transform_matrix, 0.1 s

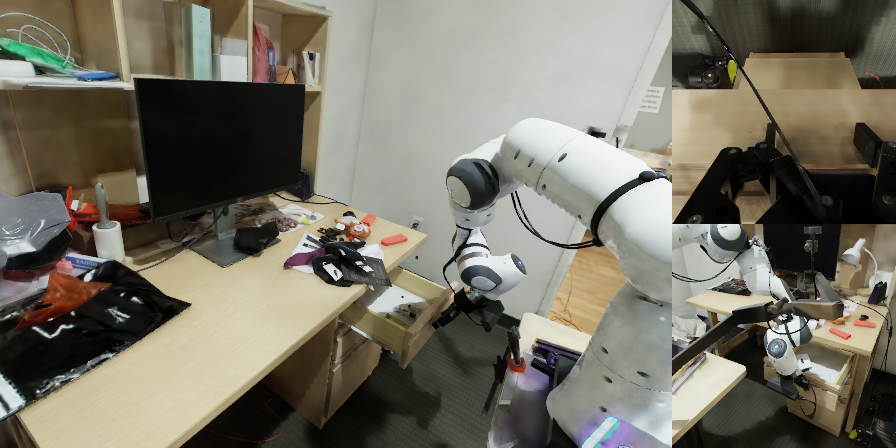R 349 -449 -169, 48 -4 -88, 8 100 0, 72. Camera 178 585 590, 47 -78 -42, -83 -55 10
matrix: -0.876 0.084 0.475 0.349 0.072 0.996 -0.044 -0.449 -0.477 -0.004 -0.879 -0.169; gripper: 0.072

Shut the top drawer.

matrix: -0.767 0.076 0.638 0.430 0.057 0.997 -0.050 -0.451 -0.639 -0.002 -0.769 -0.177
